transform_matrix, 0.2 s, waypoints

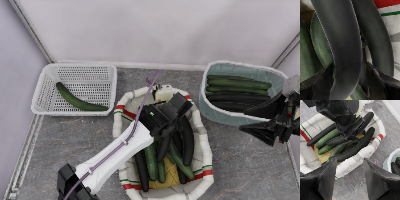R 280 -226 415, 41 85 -32, 90 -45 -3, 45. L 365 -50 179, 54 -12 -83, 5 -98 18, 53. Camera 70 20 888, 49 -1 -87, 0 -100 1
right matrix: 0.166 0.895 0.414 0.280 0.272 -0.445 0.853 -0.226 0.948 -0.029 -0.317 0.415; gripper: 0.045
left matrix: 0.838 0.054 0.542 0.365 0.140 -0.983 -0.118 -0.050 0.527 0.175 -0.832 0.179; gripper: 0.053

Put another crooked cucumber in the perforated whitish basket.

right matrix: 0.168 0.892 0.419 0.279 0.280 -0.451 0.848 -0.227 0.945 -0.025 -0.325 0.415
left matrix: 0.846 0.065 0.529 0.371 0.143 -0.984 -0.107 -0.052 0.513 0.166 -0.842 0.165
